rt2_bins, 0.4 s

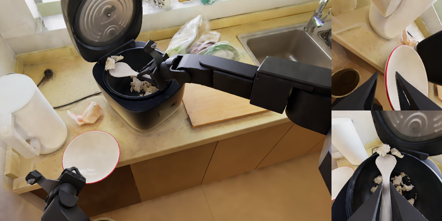R 638 2 204, 52 70 -48, 79 -61 -3, 16. L 428 286 54, 78 0 -63, 43 -74 53, 41. Camera 113 71 773, 54 -15 -83, -27 -96 0

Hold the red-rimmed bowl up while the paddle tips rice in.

0 127 128 132 135 122 128 255 128 128 128 128 128 128 154
